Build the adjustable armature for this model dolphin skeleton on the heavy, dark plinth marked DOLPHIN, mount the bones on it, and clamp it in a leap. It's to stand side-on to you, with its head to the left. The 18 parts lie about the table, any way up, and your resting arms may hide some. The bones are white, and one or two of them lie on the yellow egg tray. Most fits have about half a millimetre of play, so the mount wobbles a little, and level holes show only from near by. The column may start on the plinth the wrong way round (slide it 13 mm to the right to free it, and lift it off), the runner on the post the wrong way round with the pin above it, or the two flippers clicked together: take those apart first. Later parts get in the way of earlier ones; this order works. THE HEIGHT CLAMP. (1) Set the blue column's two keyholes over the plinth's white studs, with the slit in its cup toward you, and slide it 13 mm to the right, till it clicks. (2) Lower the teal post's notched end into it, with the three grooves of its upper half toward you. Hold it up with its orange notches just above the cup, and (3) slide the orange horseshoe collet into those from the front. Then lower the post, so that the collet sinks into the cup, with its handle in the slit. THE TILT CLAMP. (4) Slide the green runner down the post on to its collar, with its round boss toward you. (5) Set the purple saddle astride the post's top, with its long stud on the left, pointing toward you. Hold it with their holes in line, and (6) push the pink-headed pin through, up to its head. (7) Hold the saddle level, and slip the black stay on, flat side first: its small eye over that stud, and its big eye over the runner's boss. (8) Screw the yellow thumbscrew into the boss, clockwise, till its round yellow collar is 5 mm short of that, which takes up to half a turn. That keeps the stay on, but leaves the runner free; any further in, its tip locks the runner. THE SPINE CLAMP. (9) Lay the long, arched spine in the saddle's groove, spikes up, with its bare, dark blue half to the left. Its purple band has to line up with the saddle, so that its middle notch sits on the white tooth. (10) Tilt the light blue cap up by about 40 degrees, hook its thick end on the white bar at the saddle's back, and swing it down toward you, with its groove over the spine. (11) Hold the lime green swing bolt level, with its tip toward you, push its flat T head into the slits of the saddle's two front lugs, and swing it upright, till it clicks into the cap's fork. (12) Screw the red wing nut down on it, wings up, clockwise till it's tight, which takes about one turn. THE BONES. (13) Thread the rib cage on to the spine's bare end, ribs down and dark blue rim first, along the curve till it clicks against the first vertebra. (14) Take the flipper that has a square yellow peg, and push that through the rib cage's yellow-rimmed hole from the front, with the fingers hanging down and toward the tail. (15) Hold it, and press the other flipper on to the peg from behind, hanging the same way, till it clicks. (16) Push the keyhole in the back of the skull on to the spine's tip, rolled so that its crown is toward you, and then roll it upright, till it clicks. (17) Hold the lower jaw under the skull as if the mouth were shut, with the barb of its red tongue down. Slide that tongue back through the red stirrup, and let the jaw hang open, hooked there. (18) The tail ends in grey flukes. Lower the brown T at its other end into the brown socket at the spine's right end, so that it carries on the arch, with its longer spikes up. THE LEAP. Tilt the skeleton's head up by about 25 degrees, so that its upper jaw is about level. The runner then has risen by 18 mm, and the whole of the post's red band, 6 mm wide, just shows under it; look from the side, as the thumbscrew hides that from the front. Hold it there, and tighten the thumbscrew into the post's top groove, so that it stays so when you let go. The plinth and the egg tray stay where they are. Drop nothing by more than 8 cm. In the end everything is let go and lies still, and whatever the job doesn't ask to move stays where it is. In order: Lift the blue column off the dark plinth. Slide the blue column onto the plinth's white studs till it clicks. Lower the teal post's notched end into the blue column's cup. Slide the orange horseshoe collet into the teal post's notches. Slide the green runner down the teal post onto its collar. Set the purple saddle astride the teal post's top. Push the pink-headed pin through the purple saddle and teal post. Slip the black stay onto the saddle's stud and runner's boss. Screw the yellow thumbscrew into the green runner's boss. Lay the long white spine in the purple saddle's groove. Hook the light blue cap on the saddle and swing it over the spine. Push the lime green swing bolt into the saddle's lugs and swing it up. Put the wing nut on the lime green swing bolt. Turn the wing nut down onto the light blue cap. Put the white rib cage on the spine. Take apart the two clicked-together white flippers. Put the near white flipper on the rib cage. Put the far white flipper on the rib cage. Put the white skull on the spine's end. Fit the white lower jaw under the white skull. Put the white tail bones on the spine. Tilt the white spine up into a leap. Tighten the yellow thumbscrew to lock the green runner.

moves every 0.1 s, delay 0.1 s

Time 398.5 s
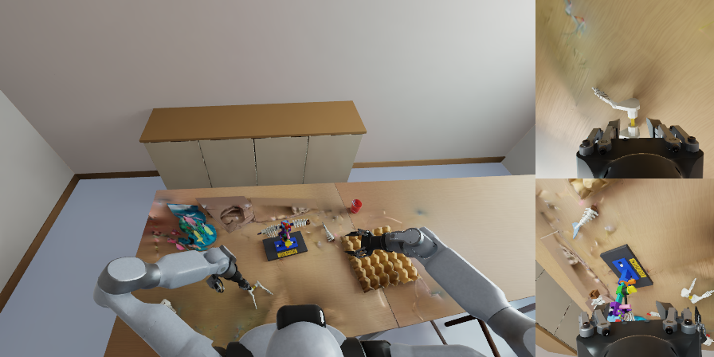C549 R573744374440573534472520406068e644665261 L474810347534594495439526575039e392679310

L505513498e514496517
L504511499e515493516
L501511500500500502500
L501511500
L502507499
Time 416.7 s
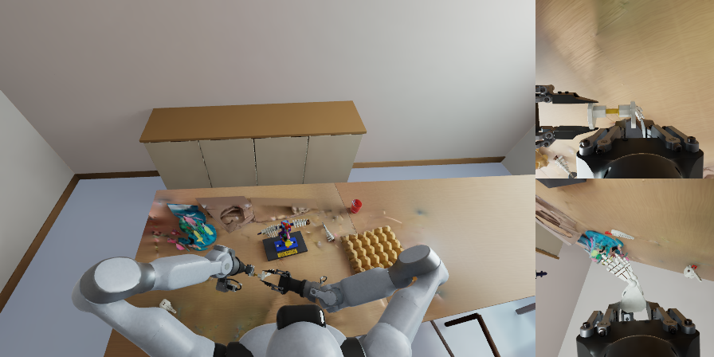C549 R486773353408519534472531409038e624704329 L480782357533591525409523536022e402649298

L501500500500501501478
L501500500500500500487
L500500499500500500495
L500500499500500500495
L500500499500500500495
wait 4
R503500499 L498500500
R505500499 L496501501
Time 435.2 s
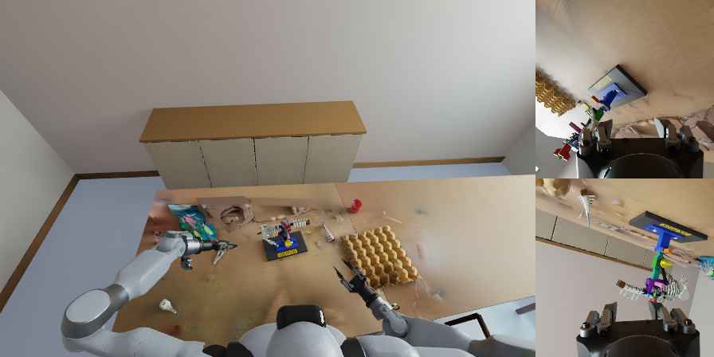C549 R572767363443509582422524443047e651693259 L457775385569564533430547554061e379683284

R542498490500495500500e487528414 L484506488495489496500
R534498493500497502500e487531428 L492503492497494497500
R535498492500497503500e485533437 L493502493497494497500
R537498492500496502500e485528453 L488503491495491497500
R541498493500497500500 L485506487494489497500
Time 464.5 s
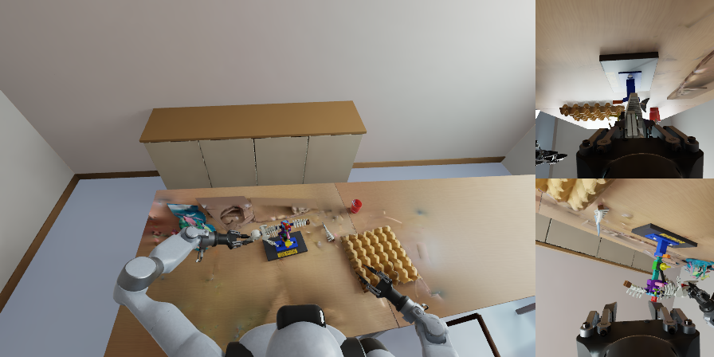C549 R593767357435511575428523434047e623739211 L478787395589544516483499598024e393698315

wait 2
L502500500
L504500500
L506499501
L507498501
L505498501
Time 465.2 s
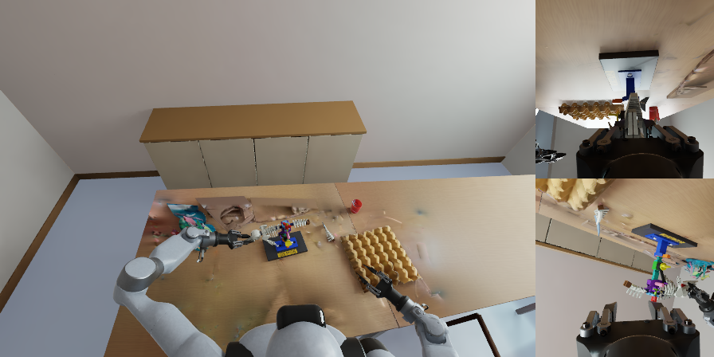C549 R593767357435511575428523434047e623739211 L479787395589543516482499598024e392699315

L505497502e497504497
L506497503e497504497
L506497503
L505498501
L506498501
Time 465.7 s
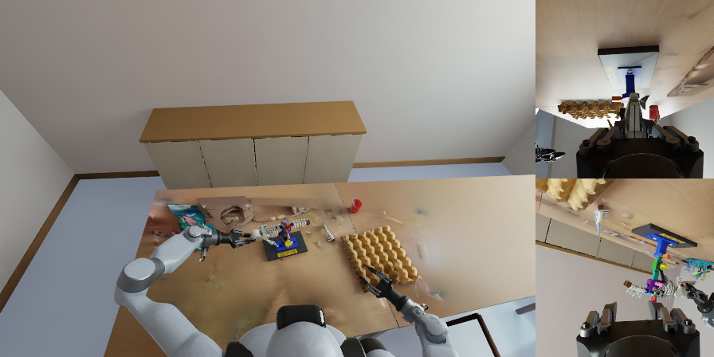C549 R593767357435511575428523434047e623739211 L482786396589543516482499598024e392700315

L506498502
L504498502
L502498501
L501499501
hold
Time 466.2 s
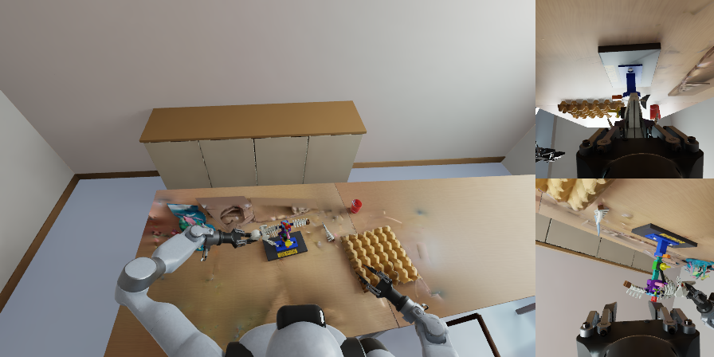C549 R593767357435511575428523434047e623739211 L483786396589543516482499598024e393700315

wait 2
L500500501502499495490
L501502501503499489490
L500506499502500487490
L500507501503500487490
L500505503503499487490e504538498
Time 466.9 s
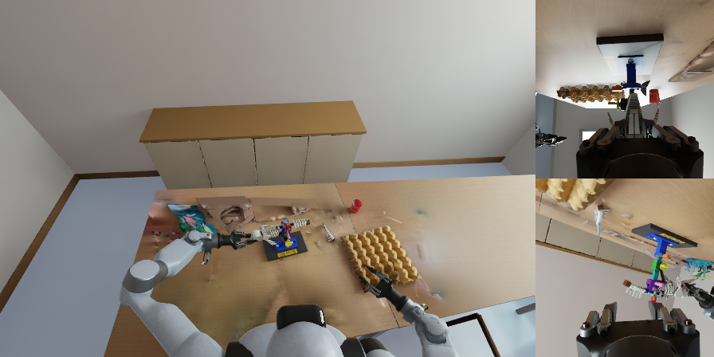C549 R593767357435511575428523434047e623739211 L484786396594528518482498598024e394707316

L499507501502499487490e505541496
L498503502502499492490
L499503502
L499499502
hold
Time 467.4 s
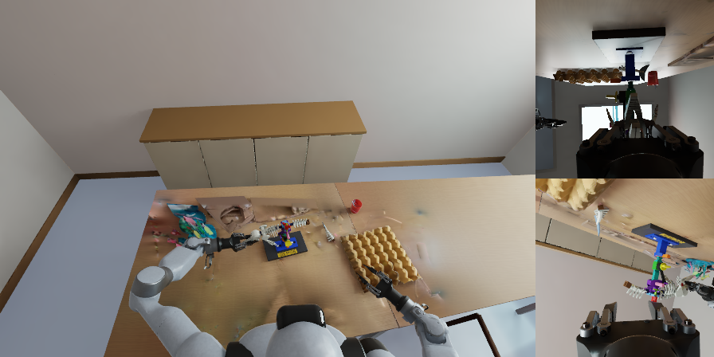C549 R593767357435511575428523434047e623739211 L485787397597515519481498598024e395719315

hold
L500500500500500500514
L500500500500500500510
L500500500500500500508
hold
hold
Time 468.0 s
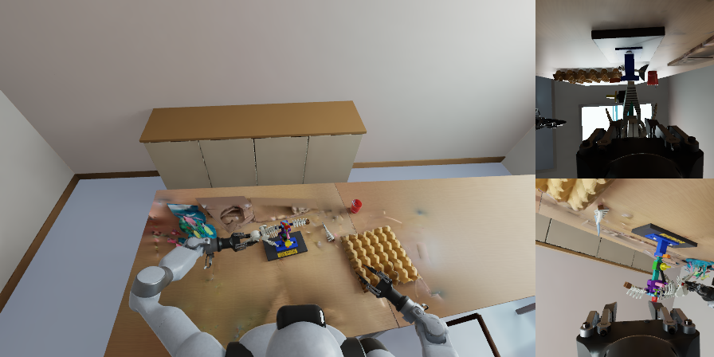C549 R593767357435511575428523434047e624739211 L485787397597515519481498598032e395719315

hold
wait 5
R496497513496503496480 L491499498
R491493527492507493480 L483498496
R487488526494505493486 L481499498
R485492525494505493500e521485517 L481498498e492508487
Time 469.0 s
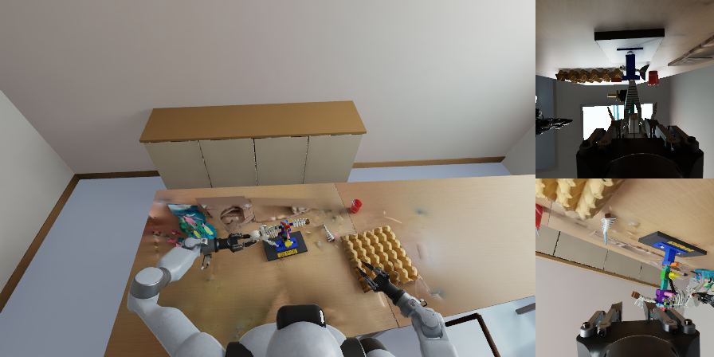C549 R592766364441521578425522437029e626738213 L481787396597515518482498598032e394718314

R487496531493507492500e527482525 L480496497e491509485
R485496523494505494500 L481495499
R486500523494505495500 L483486504500497500500
R487504528492506493500 L482477509500496500500
R485502526493505494500e526483542 L482473511501496500500
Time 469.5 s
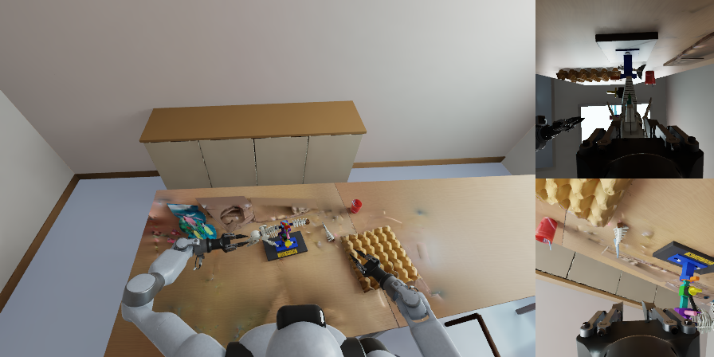C549 R588767378455538581420523445028e637732226 L472783396597515521479498598032e390719308

R485504525494505494500e527477548 L482473506501496500500e487493482
R487511527492506493500 L479472501501495500500e484491475
R487509525493505493500 L479472500501495500500
R488510525493505493500 L480477491500495501500
R489514527492506493500e504364616 L478479484501494501500
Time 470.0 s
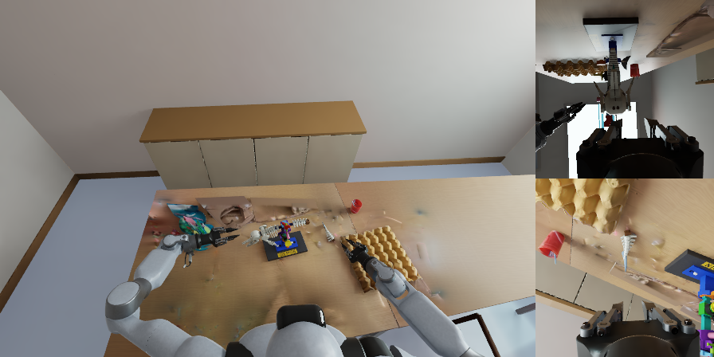C549 R582770392469552579416525451028e648717254 L462770398594516529471497596032e383713298

R493513526493506491500e485368614 L477482480500494500500
R487522528491506490500e467410608 L480487476500495500500
R482523527491505491500 L481491473501495501500
R490519527493506493500 L481493472500495501500
R490518528493506493500 L484495470500496500500
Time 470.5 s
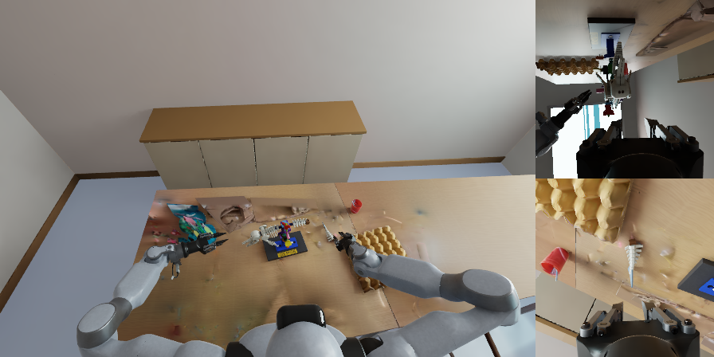C549 R578778406486566574414529458028e641678300 L450764387591517539461495592032e376707280

R491521528493507493500 L484498468500496500500
R490520529494506493500 L485501468500495500500
R491522527494505494500 L486503468500496500500
R492524527494506494500e468513537 L488505466500497500500
R493525526494506494500e468516534 L488507466500497500500
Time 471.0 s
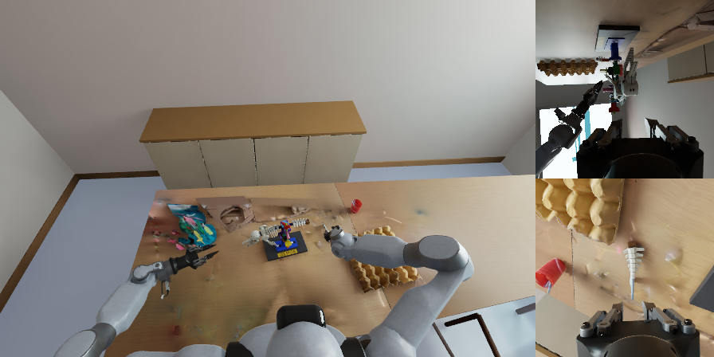C549 R573791420504577564413535464028e622677325 L441764371587517547454494588032e374702261

R495526525496504496500 L490509466500496500500
R499525525498503497500 L491511467499497501500
R501526521497503498500 L493511468499498500500
R500516515498502498500 L496506480
R501505507 L497507483499499500500
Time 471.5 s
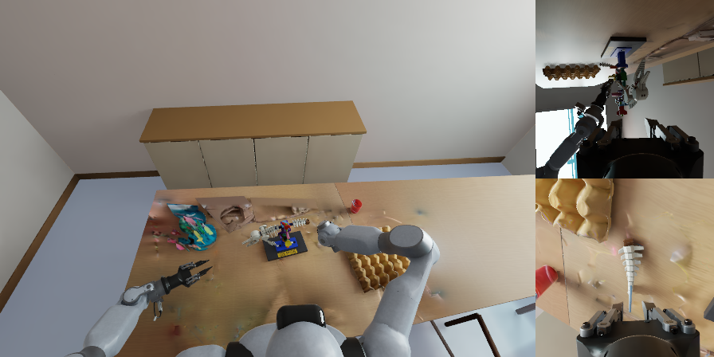C549 R572802430511580559413537467028e611683337 L436767357585517551450493586032e374698250

R500501502 L497505484
L496506483500498500500
L497505487
L498505489e502503488
L498503491e502505488
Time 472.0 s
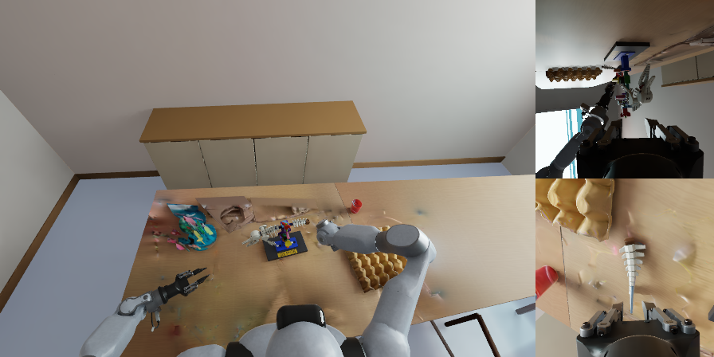C549 R572803431512580559413537467028e609684338 L434770350584518552448493585032e375696245

L498501494
L499501495500499500500
L499502494
L499502494
L499502494e502505489
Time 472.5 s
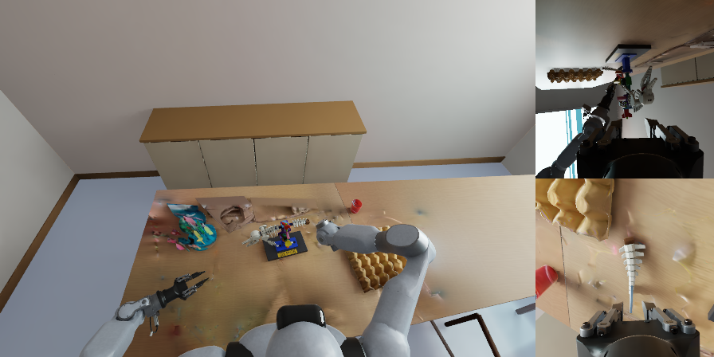C549 R572803431512580559413537467028e609684338 L433771348583517553447493585032e376697242

L500501496e502505490
hold
hold
hold
hold
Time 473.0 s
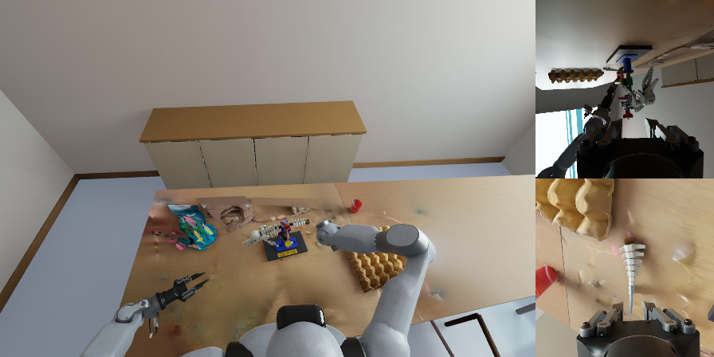C549 R572803431512580559413537467028e609685338 L433771346583517553447493585032e376699240

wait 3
R501506505
R502512509
R502510508
R502508507
R502508507
R502509506
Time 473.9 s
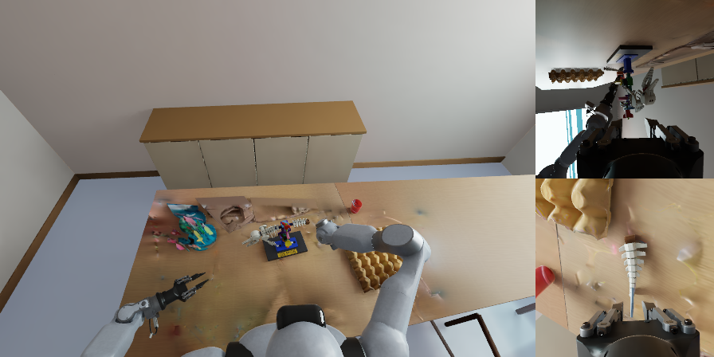C549 R573808434512580559413537467028e607688340 L433771346583517553447493585032e376699240

R502506504
R501505504
R501505504
R501505504
R501505503
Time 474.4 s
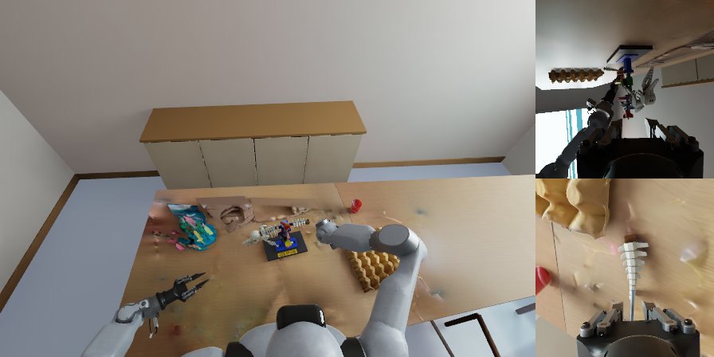C549 R574810436512580559413537467028e606690341 L433771346583517553447493585032e376699240

R501505503
R501504503
R501502502500500500472
R501501501500500500472
R500501500500500500482
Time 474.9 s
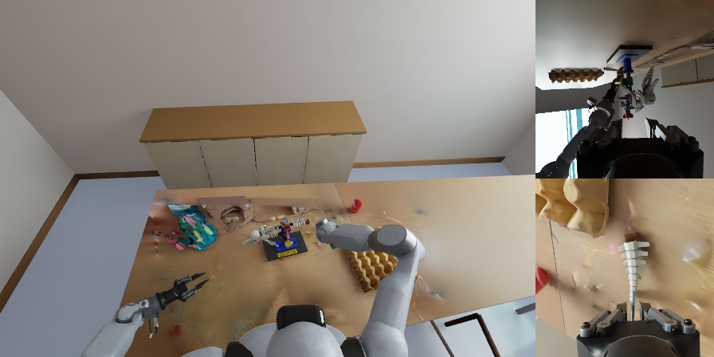C549 R574812437512580559413538467010e605691341 L433771346583517553447493585032e376699240

hold
hold
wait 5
R500489499
R500477500
R500468500501501503497
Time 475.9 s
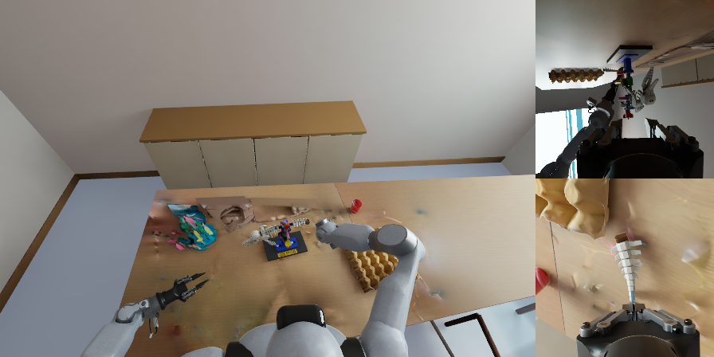C549 R574810437512580558413537467003e606690341 L433771346583517553447493585032e376699240

R500468497502503505497
R499473488503506510497
R497475483504508515497
R498477479503509517497e540501471
R497477480504509517497e538504469
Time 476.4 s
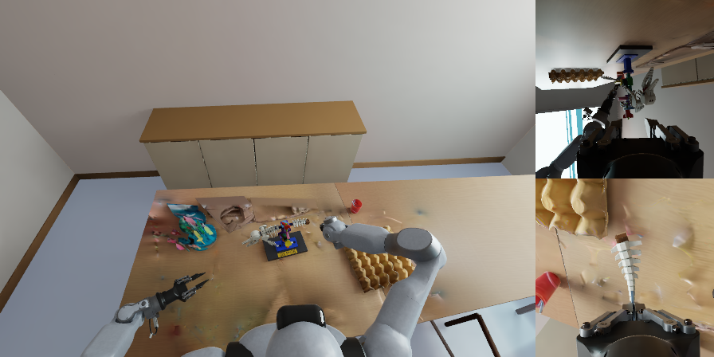C549 R575798431505580560405523478003e617684332 L433771346583517553447493585032e376699240

R496477481504509518497
R496479481503509518497
R497479485504509517497
R496480486504509517497
R496481488504509517497
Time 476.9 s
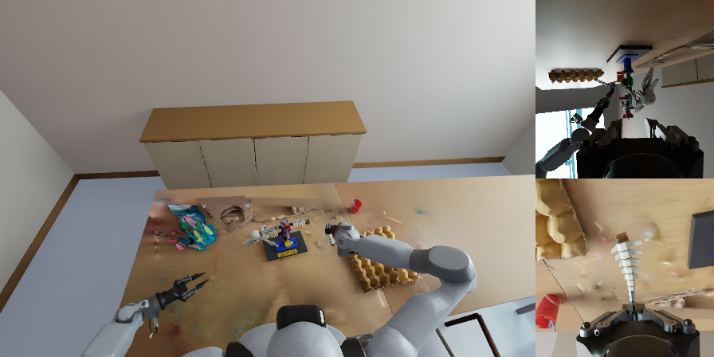C549 R575790421492575565400494495003e633687317 L433771346583517553447493585032e376699240

R497481490504509517497
R497483491504509518497e520515472
R498485491504509518497e518516472
R498486491503509517497
R497485492503509517497
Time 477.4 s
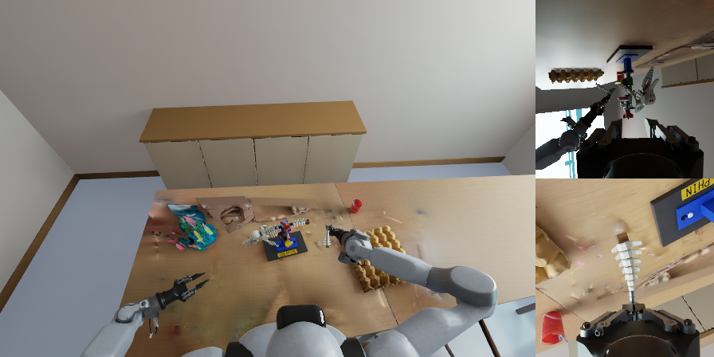C549 R575783415482567572408463511003e643693303 L433771346583517553447493585032e376699240

R498485493504509517497
R499486493504510517497
R498487494504510517497
R497487495504509517497
R499489496503509516497
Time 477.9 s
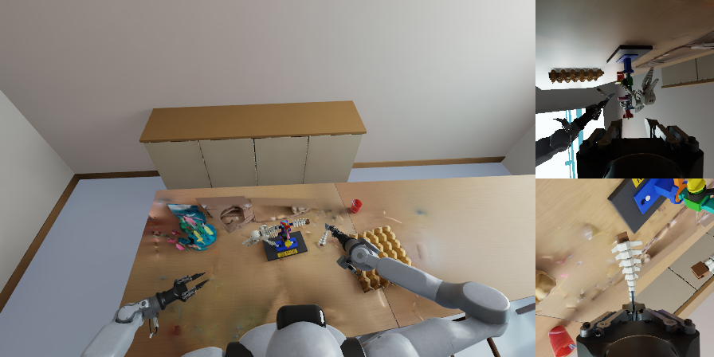C549 R574778411476555580427436523003e647697294 L433771346583517553447493585032e376699240

R500488497503509516497
R499488498504509517497e504511487
R499489498504509517497e504512489
R499491498503509517497
R499490499504510517497
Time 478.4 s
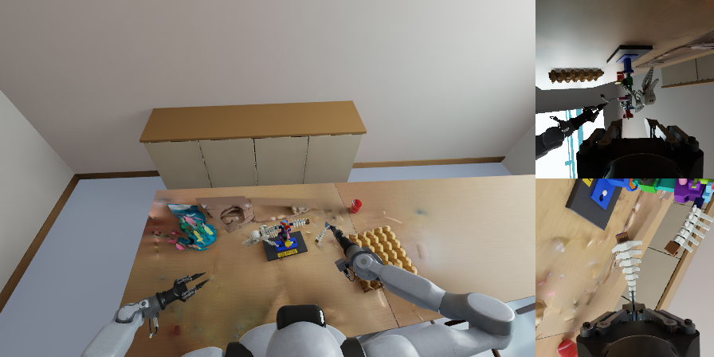C549 R574774409475543587454416529003e649702288 L433771346583517553447493585032e376699240

R499490501504510516497
R498492500503509516497
R498491502504509517497
R498492503504509517497
R498493504503509516497
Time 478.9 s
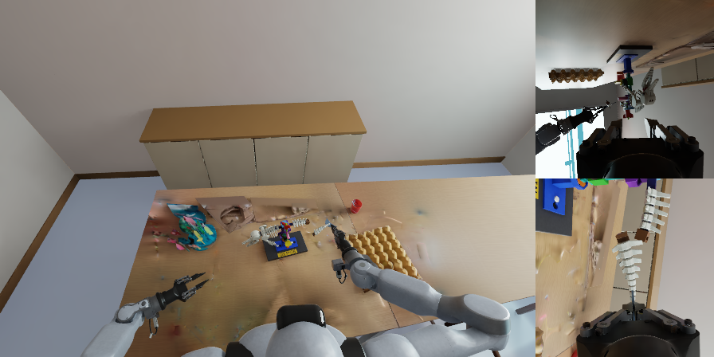C549 R573771409482529594492404528003e649706289 L433771346583517553447493585033e376699240

R498493505503509516497
R497494507504509516497e496518508
R498496509504509516497e495520510
R499497511504509517497
R499497513504509517497
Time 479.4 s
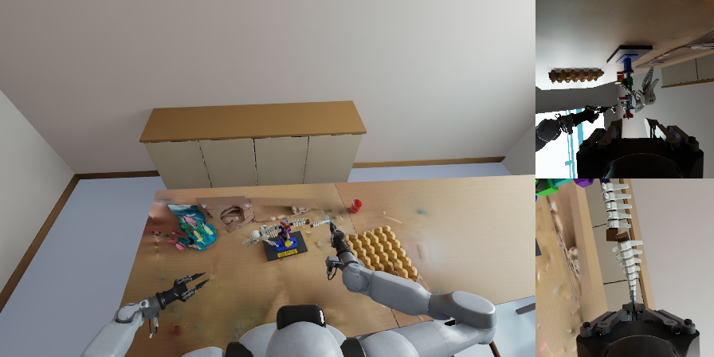C549 R571770412490520597522405522003e647713293 L433771346583517553447493585033e376699240

R499498515504510517497
R499498516504510517497
R497503510503506511497
R498506505501502504497
R499507503501501502497
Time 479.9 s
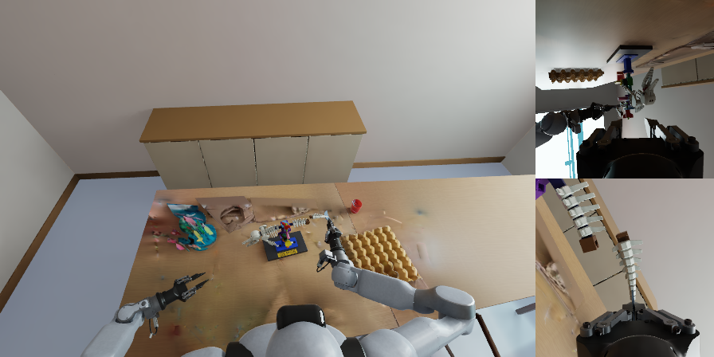C549 R570772417499514599547413512003e642722300 L433771346583517553447493585033e376699240

R499503503501502502497
R499504502501501502497
R499502503501501502497e497498507
R500503503e497497508
R498501503501500501497
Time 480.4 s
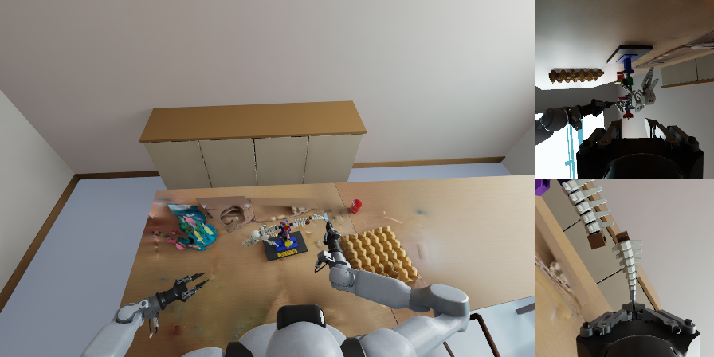C549 R569776417501513599550414511003e641724302 L433771346583517553447493585033e376699240

R499501502
hold
hold
R501498502
R501498502
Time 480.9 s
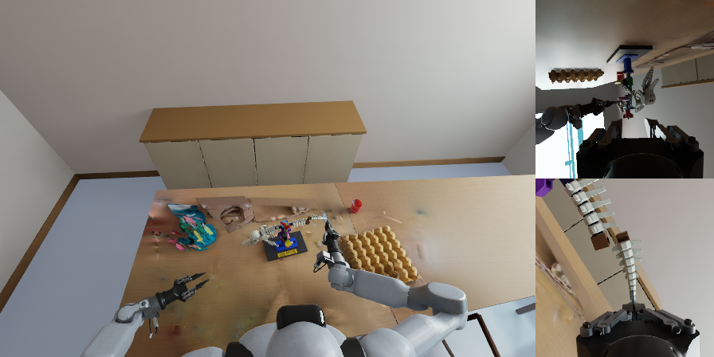C549 R568777418501513599551415511003e640724304 L433771346583517553447493585033e376699240

R500498501
R500498501
R500498501
R500498501
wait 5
R500502499
R499504499
R499507498
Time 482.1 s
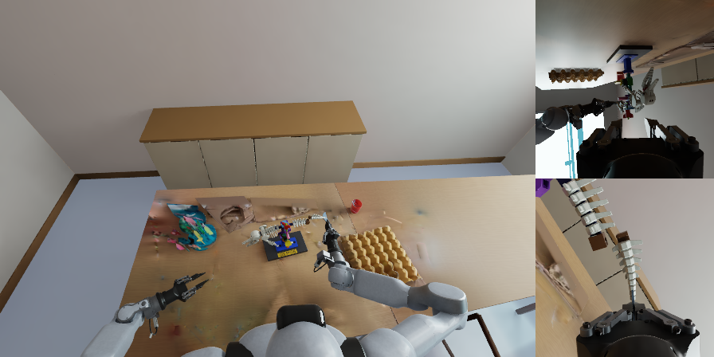C549 R568776418501512599551415510003e640724304 L433771346583517553447493585033e376699240

R499508498
R499508498
R499506498
R499504498e499497504
R500502498e499496504
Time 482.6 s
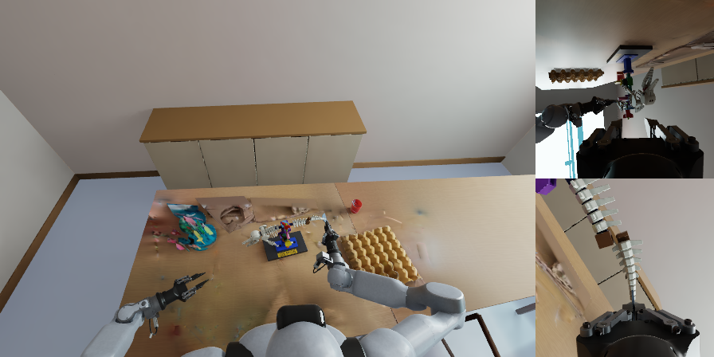C549 R568779418501512599551415510003e639725304 L433771346583517553447493585033e376699240

hold
hold
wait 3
R499503499
R499505499
R498507500
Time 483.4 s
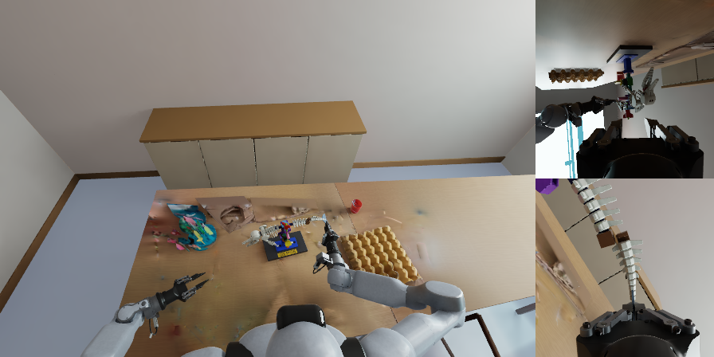C549 R568779417501512599551415510003e639724305 L433771346583517553447493585033e376699240

R499507500
R499504500
R499504500
R499505500e497496507
R499505500e497495507
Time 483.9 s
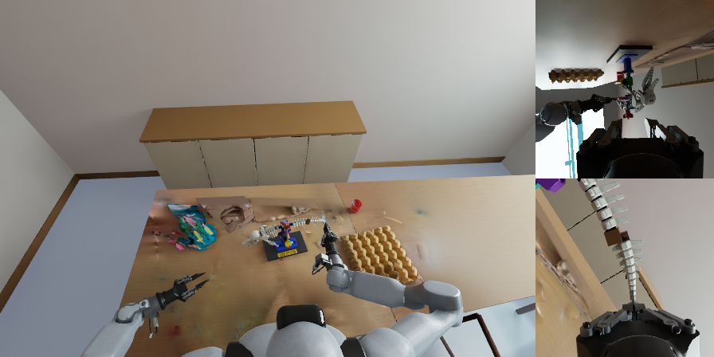C549 R567782417501513599551415510003e638725306 L433771346583517553447493585033e376699240

R499504501
R499504501
R499504500
R500503500
hold
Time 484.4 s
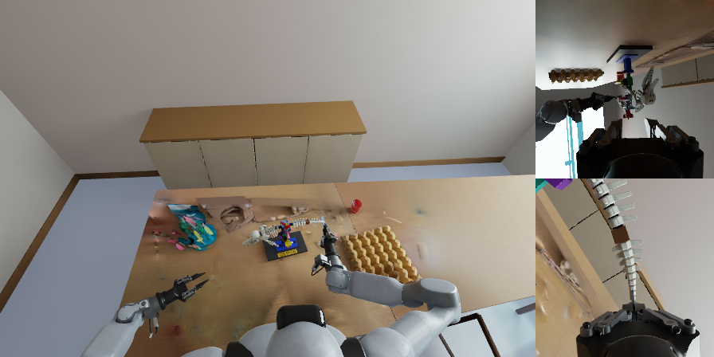C549 R567784417501513599551415510003e637725308 L433771346583517553447493585033e376699240

hold
hold
R500500500500500500514
R500500500500500500510
R500500500500500500508
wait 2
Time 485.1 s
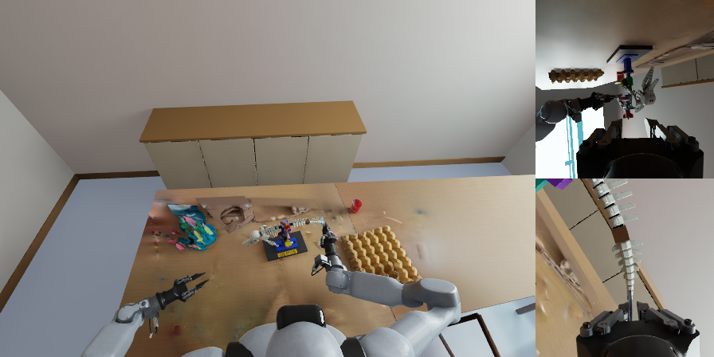C549 R567784417501512599551415510012e637725308 L433771346583517553447493585033e376699240

hold
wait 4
R500499488 L513503506495498494489
R500497477 L527506512490496488489
R499499481 L524506506493499491492
R498498484498498500487 L523507505493498491500
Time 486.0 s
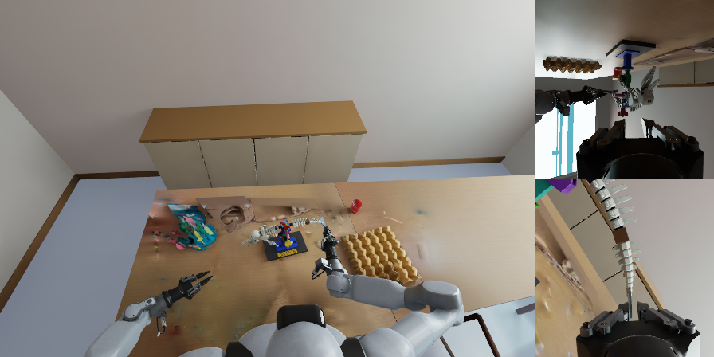C549 R567783412501512599551415510012e639724306 L439772350583514555444505583023e375699244

R499495482497498499487 L527508511491496487500e496506523
R499496487498499499494 L524506505493499491500
R494493496494494499500 L522506507493499491500
R492492500489490498500 L526506513491496487500
R497487502494494499500 L524506506493499491500
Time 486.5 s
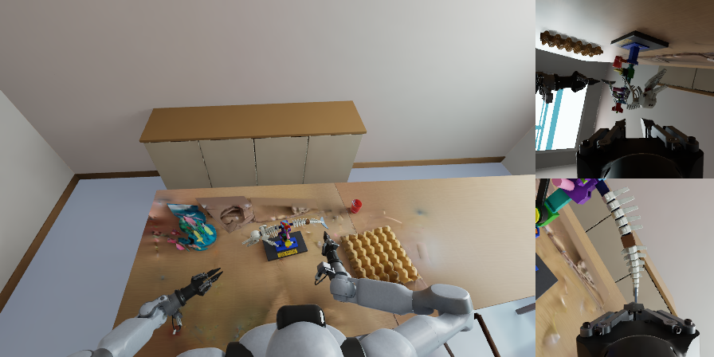C549 R565783406494522597549415522000e642719301 L449774355581506559442526577022e374701254

R495488502493493499500 L523507505493499491500
R491491502488489498500e508472489 L527508512490497487500
R497486505494493498500e505478493 L524507505493499492500
R495486505494493498500 L523507504493499492500
R491492502488489498500 L527507511491496487500
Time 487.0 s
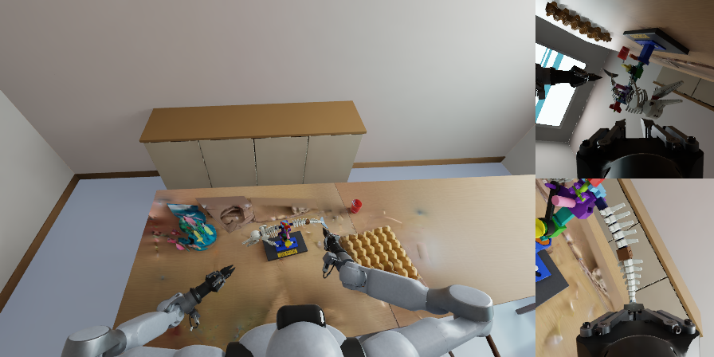C549 R562779407481537591542419541000e646708296 L461776360578500562445546570022e374703270

R497486506494493499500 L524505505494499491500
R498485508493493498500 L523506506493498491500
R493490504488489497500 L527507512490496487500
R498484509495494499500 L525504506494499490500
R498487508493494499500 L523505506494499491500
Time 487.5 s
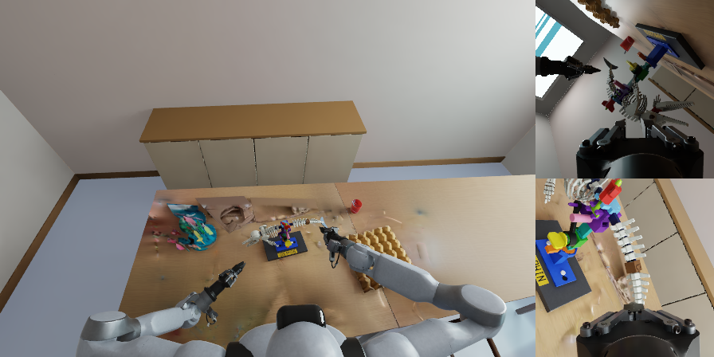C549 R558774408468553578530428562000e647702295 L474778365574493567453566559022e377710282

R492491503487489498500 L526507513491496488500
R497485509494493498500 L523504507494499491500
R498486509494494498500 L522504507494498490500
R493490503488489498500 L526507513491496487500e510527513
R496487508494493499500 L523504506494499491500e507522505
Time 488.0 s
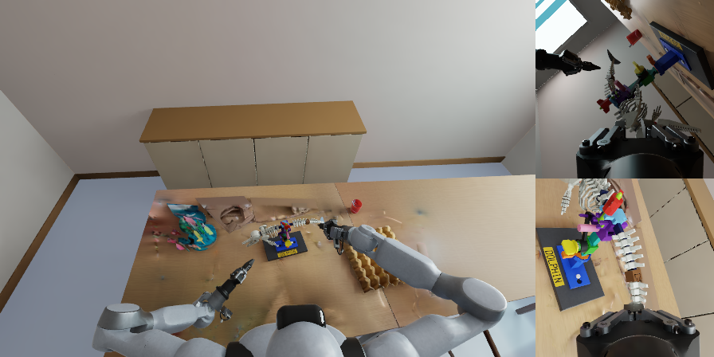C549 R555772407459568561517440578000e645698299 L483780371569490572463580547022e380718289

R498487510494494499500 L521505508493498491500
R493490503488489498500 L526507513491496487500
R497488508493494498500 L524503507494498490500
R498488510493494498500 L521505507494498491500
R493490503488489498500 L526507513491496488500e514530504
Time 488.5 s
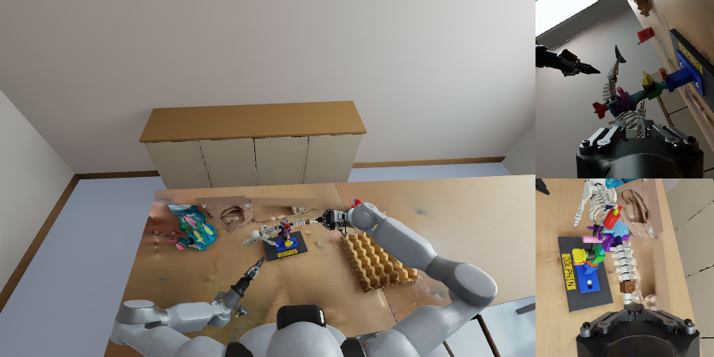C549 R552767408453577543503453588000e640693308 L494782376563488577476591534022e386730295

R496489509493494499500 L523503508494499491500e510526498
R498490509493494499500 L519505509493497490500
R494491504488490498500 L524508514491495487500
R496490508493494498500 L523503507494498491500
R493507509498498499500 L519504508495498492500
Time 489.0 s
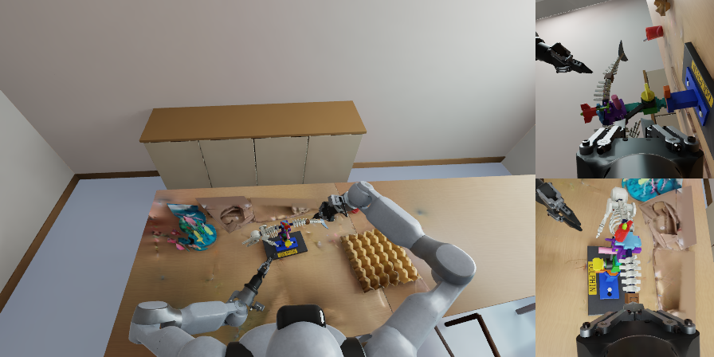C549 R549762409450584520486470594000e631689321 L505785381556487582493598520022e393742297

R488521504498498500500 L519506510493497490500e516524499
R485525502497498499500e488514515 L523504508493498490500e517526497
R494512502e494510508 L514503512496498494500
R497502501 L511501513498499497500
R500498501 L509501512499499498500
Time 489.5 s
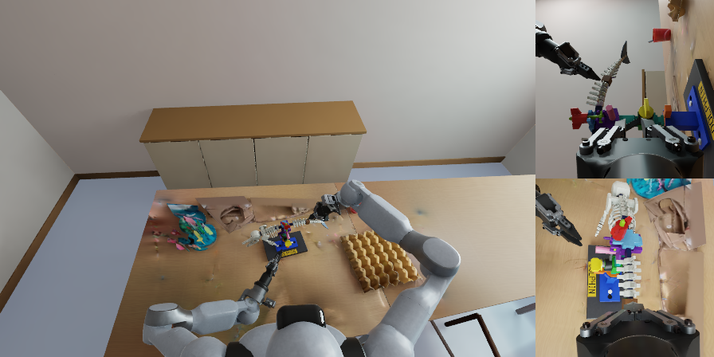C549 R545769411451586516484473595000e626691326 L514786386552488585506599510022e399751298

L507500510
L506500509499500499500
L504500508e504509495
L504498506500499499500e504510492
L503501505
